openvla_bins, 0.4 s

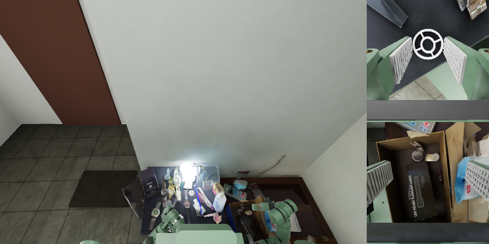R 485 544 1072, -1 47 88, 100 1 0, 85. L -83 688 1100, -2 71 71, 79 44 -42, 41. Camera 1280, 2 -71 -71

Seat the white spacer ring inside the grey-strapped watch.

128 128 128 128 128 128 255 128 128 128 128 128 128 98
